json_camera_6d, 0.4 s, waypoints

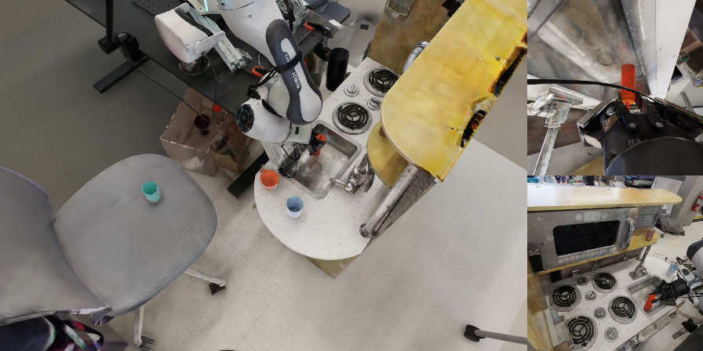R 177 -114 1084, 65 8 76, -40 -81 43, 33. Camera 934, 0 -45 -89
{"arm": {"position": [0.177, -0.114, 1.084], "rotation": [-0.652, 0.576, 0.493, -0.397, -0.813, 0.426], "gripper": 0.033}}

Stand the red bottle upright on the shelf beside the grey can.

{"arm": {"position": [0.218, -0.187, 0.924], "rotation": [-0.716, 0.338, 0.611, -0.032, -0.890, 0.455], "gripper": 0.000}}
